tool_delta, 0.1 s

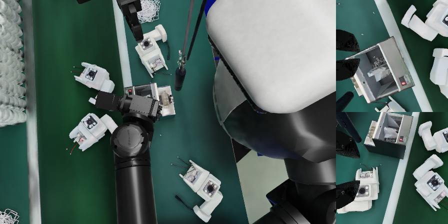R -109 631 371, 4 97 -24, -40 23 88, 45. L -66 717 116, -1 99 12, 24 -12 96, 12. Camera 894, 0 99 17, 100 0 0

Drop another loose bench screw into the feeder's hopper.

R500500500500500500501 L482477500502500507500
